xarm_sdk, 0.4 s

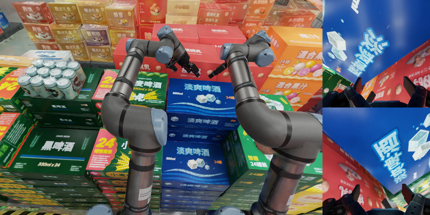R 704 -276 1279, 6 61 -79, -81 50 32, 88. L 714 -175 1278, 0 -61 -79, 86 41 -32, 87. Camera -88 29 1857, 67 -1 -74, 1 -100 2
right.set_servo_cartesian([703.7, -275.6, 1278.8, 158.0, 31.7, -133.5])
right.set_gripper_position(850)
left.set_servo_cartesian([713.7, -175.4, 1277.8, -158.1, 31.7, 127.3])
left.set_gripper_position(847)

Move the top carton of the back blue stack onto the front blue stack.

right.set_servo_cartesian([706.8, -276.3, 1271.7, 157.9, 31.7, -133.6])
left.set_servo_cartesian([717.0, -175.7, 1270.6, -157.9, 31.8, 127.4])
